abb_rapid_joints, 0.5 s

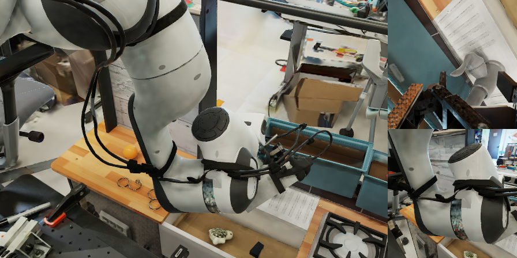R joints 4 57 -22 -113 -24 208 -36, 671 -140 223, 58 -15 -80, -67 47 -57, 68. Camera 80 -349 882, 61 45 -65, 60 -80 0
MoveAbsJ [3.9,56.8,-21.5,-113.1,-23.8,208.0,-36.1], vmax, fine, tool0;
g_MoveTo 68.1;

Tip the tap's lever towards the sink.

MoveAbsJ [3.2,58.9,-20.9,-110.5,-23.7,207.2,-35.8], vmax, fine, tool0;
g_MoveTo 67.7;
